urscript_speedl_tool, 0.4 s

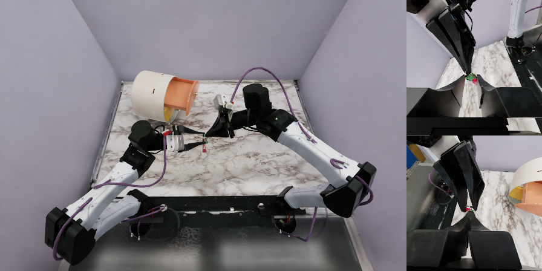R 21 548 320, -96 26 -13, -13 2 99, 2. L -7 558 305, 100 -4 9, 10 42 -90, 30. Camera 852, 0 87 49, 100 0 0

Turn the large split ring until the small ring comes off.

speedl(in_tool([0.000, 0.003, -0.003, 0.00, 0.00, 0.00]), a=5) # right
rq_move(255) # right
speedl(in_tool([0.007, -0.003, -0.001, 0.08, -0.35, -0.11]), a=5) # left
rq_move(212) # left
